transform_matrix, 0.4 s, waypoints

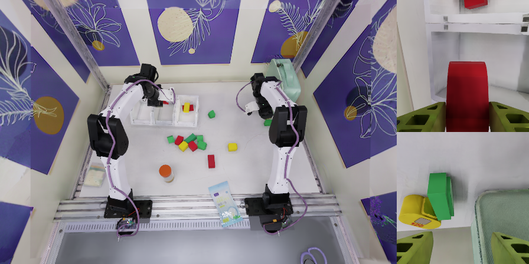R 450 -372 88, 7 -47 -88, 100 1 8, 45. L 503 183 146, 43 -18 -89, -90 4 -44, 31. Camera -112 -8 853, 51 0 -86, -2 -100 -1
right matrix: 0.030 0.997 0.073 0.450 0.883 0.008 -0.469 -0.372 -0.468 0.079 -0.880 0.088; gripper: 0.045
left matrix: -0.112 -0.895 0.431 0.503 -0.984 0.038 -0.175 0.183 0.140 -0.444 -0.885 0.146; gripper: 0.031

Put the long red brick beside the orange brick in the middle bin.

right matrix: -0.013 1.000 -0.003 0.430 0.868 0.010 -0.497 -0.378 -0.497 -0.009 -0.868 0.091; gripper: 0.044
left matrix: -0.112 -0.895 0.431 0.503 -0.984 0.039 -0.176 0.182 0.140 -0.444 -0.885 0.146; gripper: 0.020
